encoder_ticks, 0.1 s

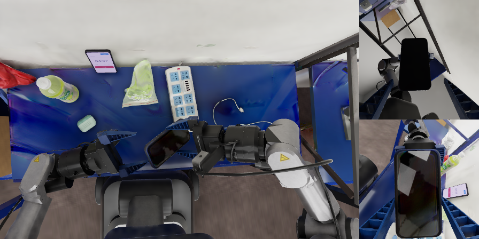R joints -9 -57 10 -125 80 -67 -2, 261 -76 233, 0 82 -57, 82 32 47, 78. L joints 8 26 -19 -91 -42 -70 -118, 236 25 227, 24 -94 26, 81 34 47, 94. Camera 297 -15 870, 3 -12 -99, 0 -99 12
1951,1401,2165,622,2963,1284,2026,78,2140,2342,1830,1009,1571,1249,700,94

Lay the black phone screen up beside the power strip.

1955,1397,2158,629,2952,1281,2014,37,2138,2353,1822,1010,1580,1251,705,95
